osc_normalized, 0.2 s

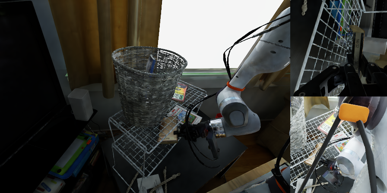R 378 115 286, 45 74 -50, 27 42 87, 17. Camera 22 457 869, 73 -31 -61, -35 -94 6

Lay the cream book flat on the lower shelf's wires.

[0.017, 0.029, -0.039, 0.000, 0.000, 0.000, 1.00]
